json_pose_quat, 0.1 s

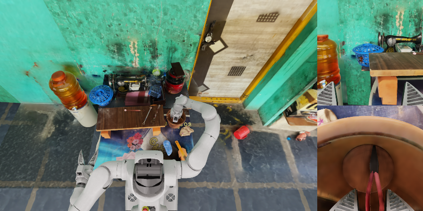R 554 -214 74, 14 -2 -99, 19 98 1, 45. L 203 467 197, 98 3 -21, 3 -100 0, 108. Camera -163 -19 1507, 51 -3 -86, -1 -100 3
{"right": {"position": [0.554, -0.214, 0.074], "rotation": [0.073, 0.093, 0.993, -0.004], "gripper": 0.045}, "left": {"position": [0.203, 0.467, 0.197], "rotation": [0.012, -0.778, -0.012, -0.628], "gripper": 0.108}}

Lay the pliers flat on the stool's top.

{"right": {"position": [0.554, -0.211, 0.070], "rotation": [0.074, 0.094, 0.993, -0.002], "gripper": 0.043}, "left": {"gripper": 0.110}}
